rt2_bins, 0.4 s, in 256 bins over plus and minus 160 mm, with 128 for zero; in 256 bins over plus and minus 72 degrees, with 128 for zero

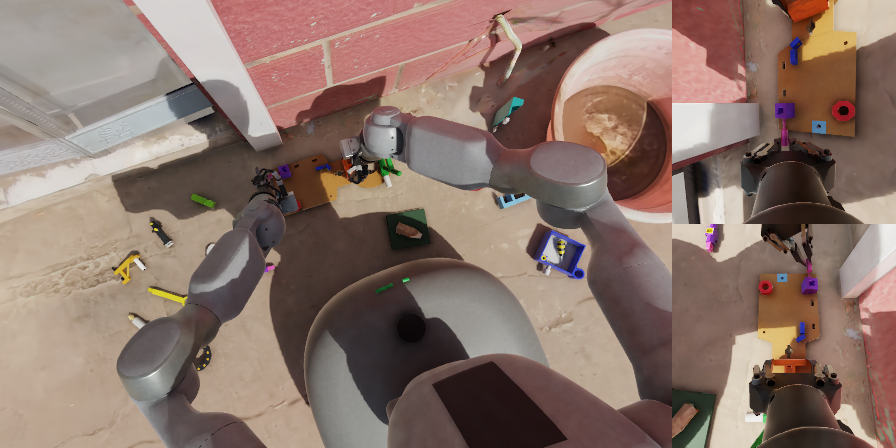R 504 6 34, 1 27 -96, 100 -2 0, 60. L 553 226 25, 51 -3 -86, -86 1 -51, 12. Camera 312 99 1142, 5 -2 -100, -32 -95 0

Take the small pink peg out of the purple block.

0 128 128 128 128 128 128 206 128 138 128 128 128 128 255
